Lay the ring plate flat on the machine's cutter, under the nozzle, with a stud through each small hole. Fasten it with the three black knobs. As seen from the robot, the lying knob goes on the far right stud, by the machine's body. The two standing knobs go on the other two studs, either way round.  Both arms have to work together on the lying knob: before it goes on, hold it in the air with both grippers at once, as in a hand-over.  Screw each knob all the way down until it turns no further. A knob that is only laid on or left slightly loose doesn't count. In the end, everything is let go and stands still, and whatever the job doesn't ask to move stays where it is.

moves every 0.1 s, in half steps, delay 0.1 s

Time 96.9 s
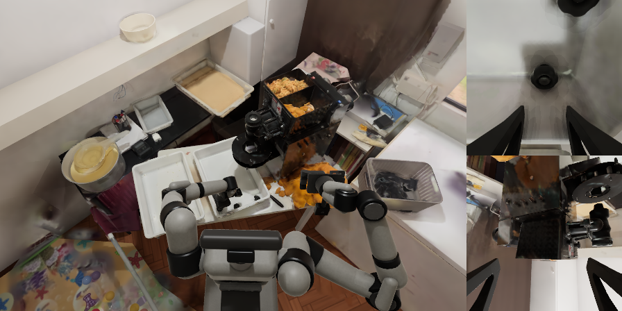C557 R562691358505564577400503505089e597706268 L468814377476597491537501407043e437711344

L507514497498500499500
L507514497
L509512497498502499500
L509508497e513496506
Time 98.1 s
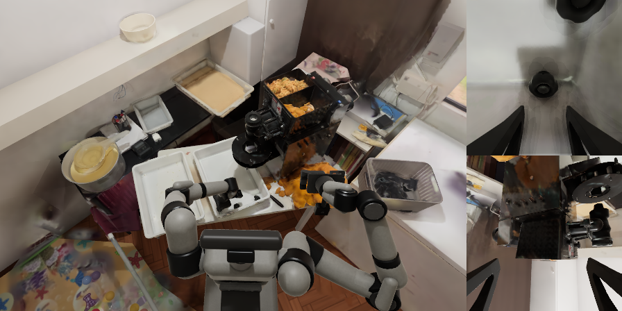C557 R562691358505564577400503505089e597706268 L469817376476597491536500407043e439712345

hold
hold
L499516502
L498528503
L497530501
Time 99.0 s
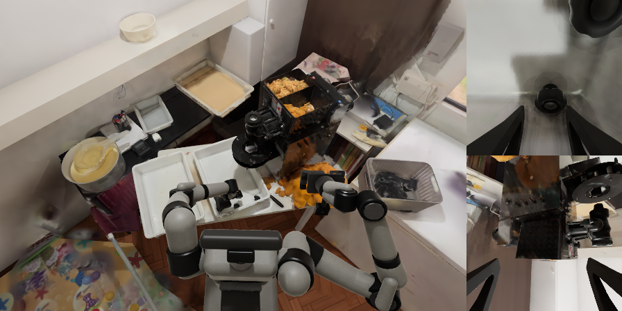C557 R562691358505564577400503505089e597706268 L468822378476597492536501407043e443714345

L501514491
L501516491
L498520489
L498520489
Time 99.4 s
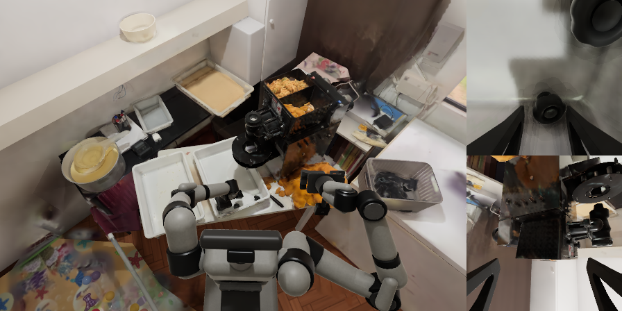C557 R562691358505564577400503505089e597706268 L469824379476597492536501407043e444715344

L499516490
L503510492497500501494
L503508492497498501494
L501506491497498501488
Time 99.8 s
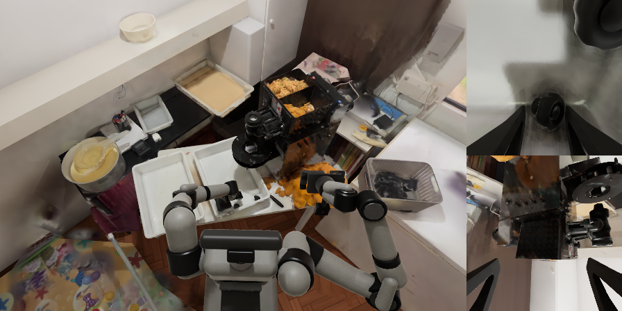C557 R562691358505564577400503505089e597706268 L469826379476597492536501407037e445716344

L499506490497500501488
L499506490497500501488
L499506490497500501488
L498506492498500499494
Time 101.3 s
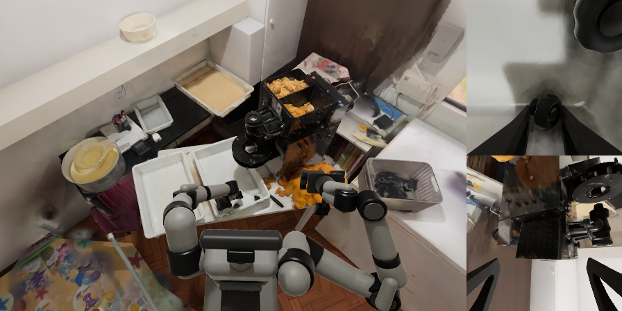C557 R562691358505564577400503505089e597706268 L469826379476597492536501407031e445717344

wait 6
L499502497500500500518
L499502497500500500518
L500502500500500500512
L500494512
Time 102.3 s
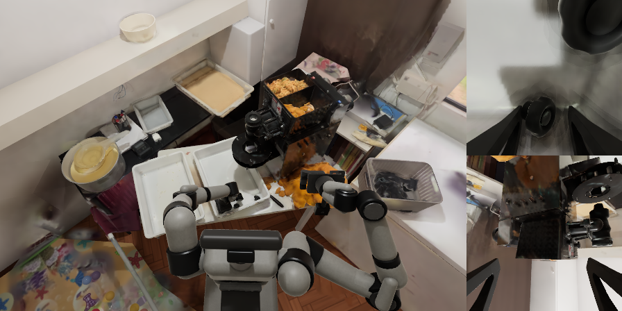C557 R562691358505564577400503505089e597706268 L469827376477597490536499407047e445717344

L500492512
L498494511
L499500509
L500506507
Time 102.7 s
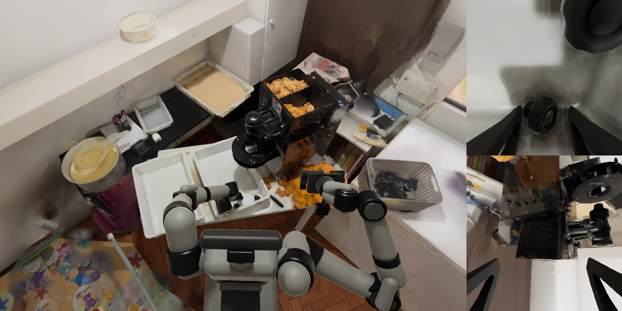C557 R562691358505564577400503505089e597706268 L469827377476597491536500407047e445717344

L499506504
L502508501
L503510499
L502510497
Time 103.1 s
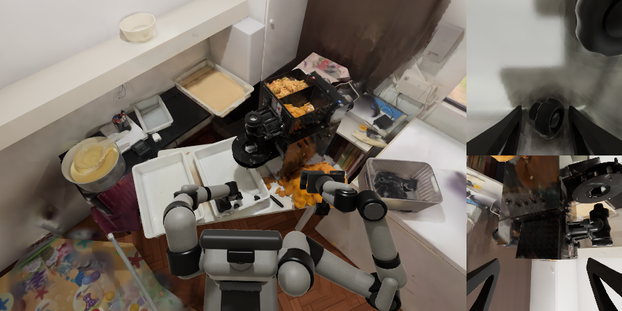C557 R562691358505564577400503505089e597706268 L468828379476597492536501407047e446717344

L503506495498500499495
L503504495498500499495
L502504497500500500490
L502502497500500500490
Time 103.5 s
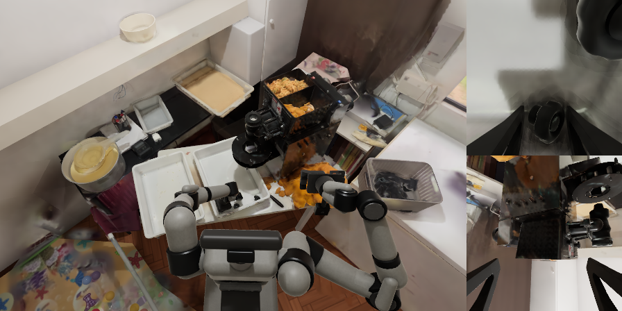C557 R562691358505564577400503505089e597706268 L468828378476597491536500407039e446717344

L501502498500500500490
L499502497499500502490
L501502498500500500495
L501502498500500500495
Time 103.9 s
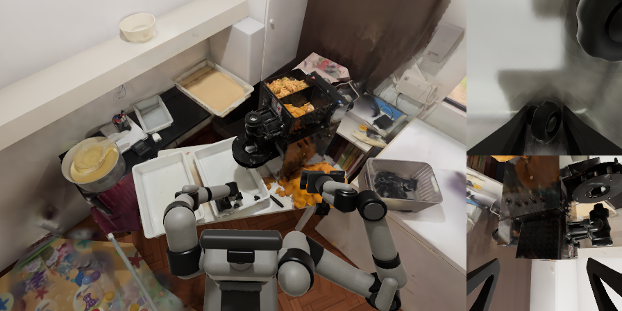C557 R562691358505564577400503505089e597706268 L469828378476597491536501407035e447718344

L499502497500500500495
L501502496500500500505
L501502496
L502502497
hold
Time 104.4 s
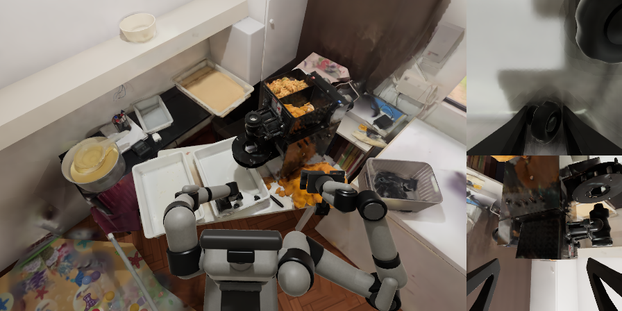C557 R562691358505564577400503505089e597706268 L469828378476597492536501407035e447718344

hold
L507486507498502499500
L512470518498506499500
L515466536502518501500
L512470551503528502500
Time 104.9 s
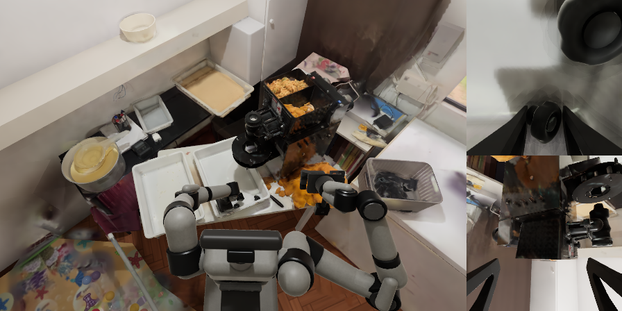C557 R562691358505564577400503505089e597706268 L471826378476597490531498405035e448716345

L518480553504536501500
L516486551504538501500
L516488551504538501500
L515486553504538501500
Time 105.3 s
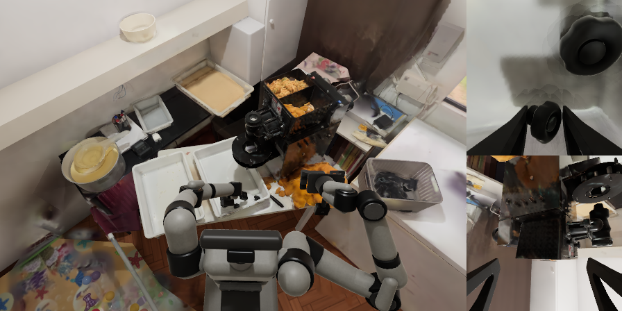C557 R562691358505564577400503505089e597706268 L475825385475597497505499400035e452712346

L516486551503540502500
L515488550503540502500
L514490545504538501500
L510490540504538501500
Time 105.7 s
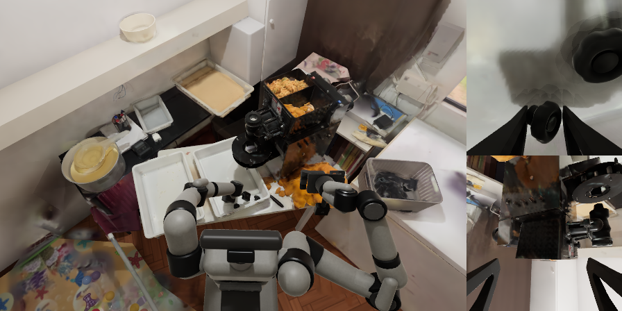C557 R562691358505564577400503505089e597706268 L479826392477597505477499403035e455710347

L505490539503538502500
L505488539503540502500
L507488540503540502500
L508490539503538502500
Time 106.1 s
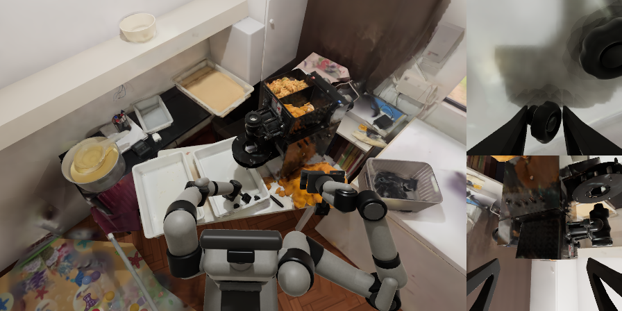C557 R562691358505564577400503505089e597706268 L482826397480597512450500413035e456709347

L506492538503538502500
L507492536503540502500
L506492535503540502500
L507492536504540501500
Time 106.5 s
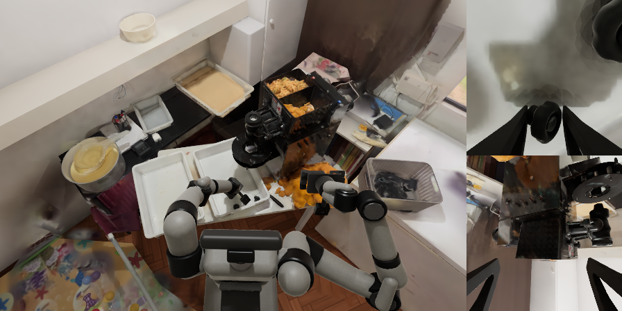C557 R562691358505564577400503505089e597706268 L484826401483597517428499431035e459709347

L511492538504540501500
L512492537504538501500
L511496527503528499500
L508500517502520501500
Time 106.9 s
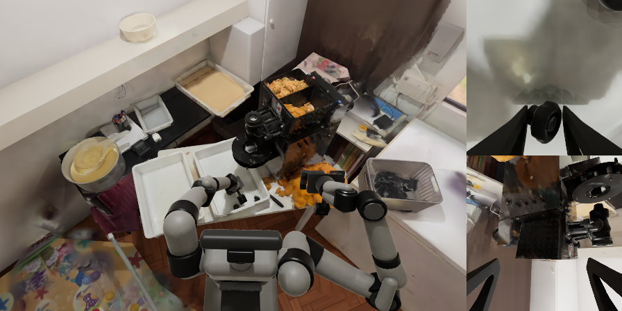C557 R562691358505564577400503505089e597706268 L485826406488597522413500451035e463709347

L506500516502516501500
L508496517503516499500
L507502514503510499500e517508497
L502508511
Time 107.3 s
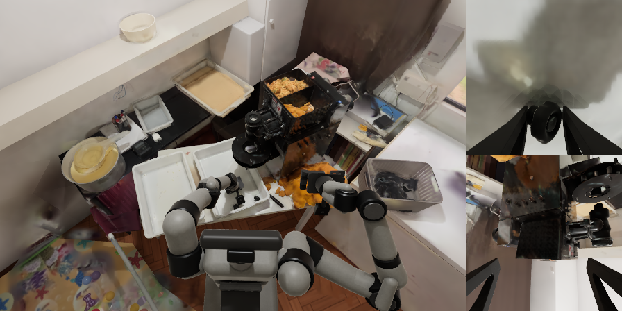C557 R562691358505564577400503505089e597706268 L486827408490597524408500460035e466711346

L499506504500500500514
L501500503500500500513
L502496504501500498509
L498496506
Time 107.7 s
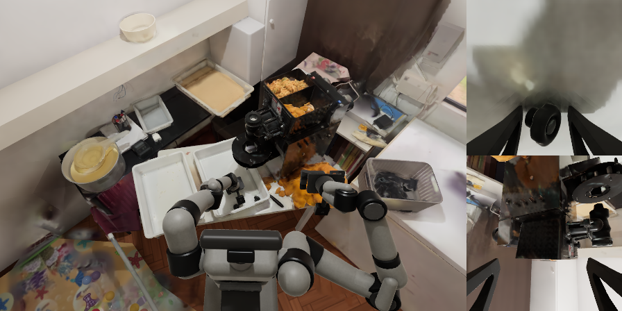C557 R562691358505564577400503505089e597706268 L486829408490597523408500460046e469712345

L503494507
L503494507
L503486507
L501476506
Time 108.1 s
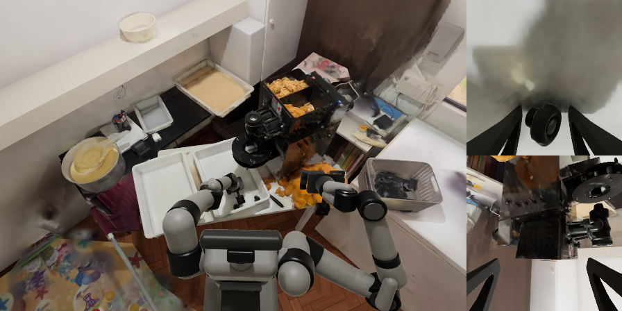C557 R562691358505564577400503505089e597706268 L487829407491597523408501461047e467712346

L496470507
L482464520504500505500
L480456520504498505500
L486448515
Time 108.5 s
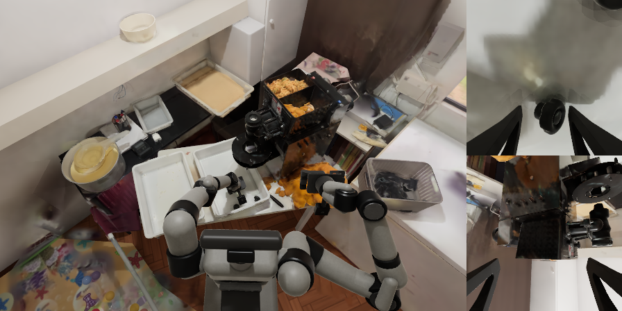C557 R562691358505564577400503505089e597706268 L488824407492597523408502461047e462708348

L490460515498486496500
L485478519496470492500
L481490514492464490500
L486494507489464491500
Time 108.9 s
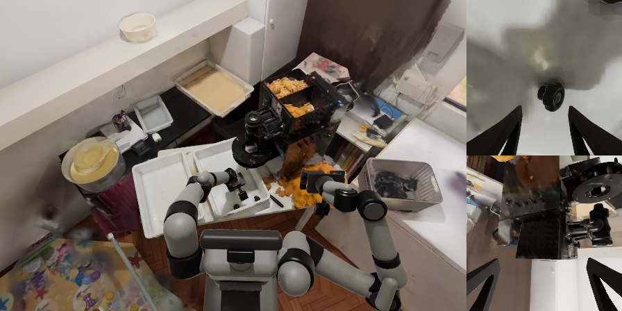C557 R562691358505564577400503505089e597706268 L489819408496598518415506448047e458704349

L486496503488464490500
L489498502489464488500
L486498503490464489500
L483498503489464491500
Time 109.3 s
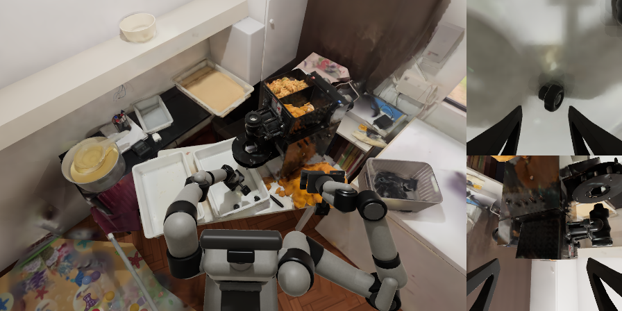C557 R562691358505564577400503505089e597706268 L489818408502600509431508428047e457704349

L486498503488466490500
L492498502489466488500
L489498502489464488500
L486498500489464488500
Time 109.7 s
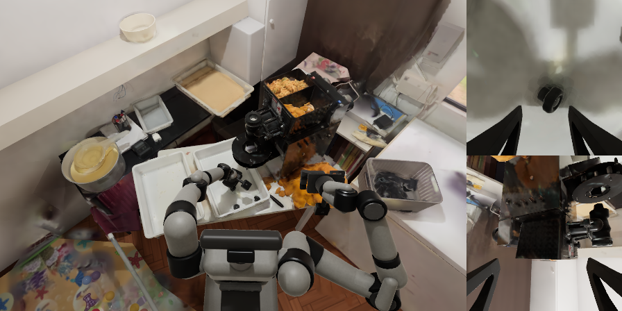C557 R562691358505564577400503505089e597706268 L488817408511599502452507413047e455705349

L490498501489466488500
L493498500487466487500
L493498500487466487500
L491500499488466490500
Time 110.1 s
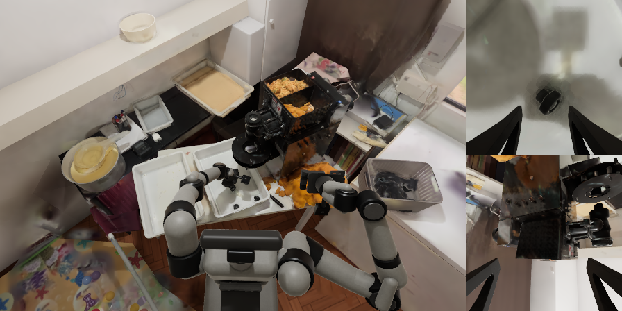C557 R562691358505564577400503505089e597706268 L489817408522598498475504403047e451706349

L488500500494464487500
L496500499501466484500e452510490
L492500502505466484500
L484502502506464487500
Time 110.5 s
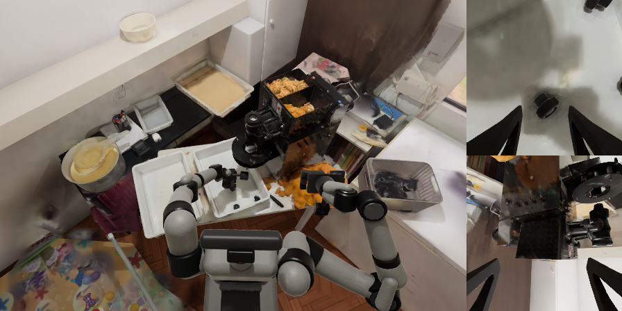C557 R562691358505564577400503505089e597706268 L490816408534594504499504400047e445708348

L484502502504464486500
L490500501505466484500
L492500502505466484500
L489502502505464484500
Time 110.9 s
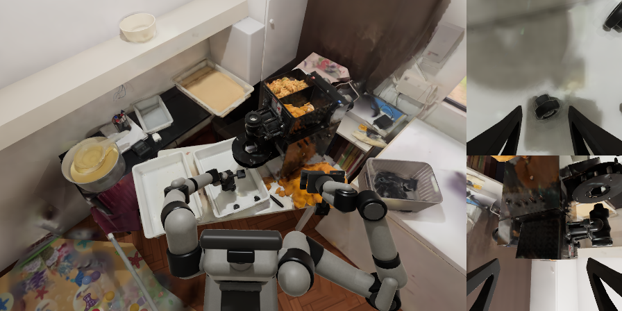C557 R562691358505564577400503505089e597706268 L489816408542589517524507403047e437711345

L489502502505464484500
L490502501505466484500
L491502499505466484500
L492502502505466484500
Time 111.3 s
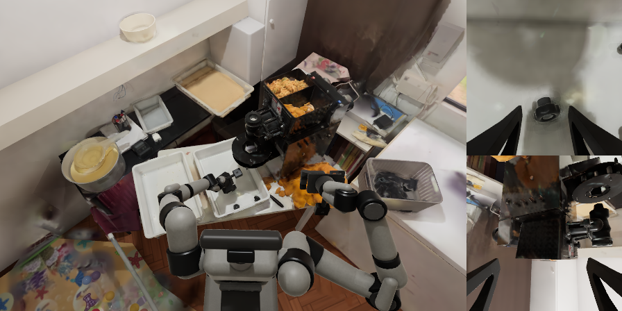C557 R562691358505564577400503505089e597706268 L488816408546583532549506413047e432715341

L494500501505466484500
L494500501505466484500
L494500501505466482500
L493502500505466482500
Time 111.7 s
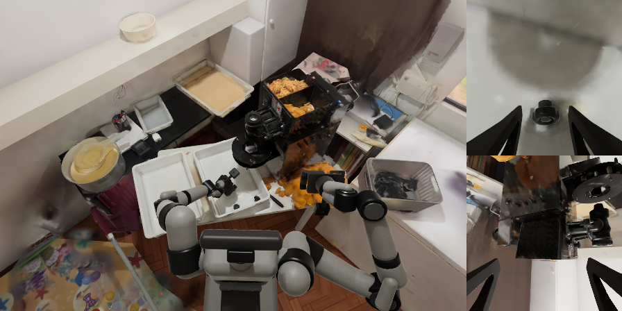C557 R562691358505564577400503505089e597706268 L488816409547576546569502428047e429719337

L494502498504480491500
L497502498
L497496505
L496494507
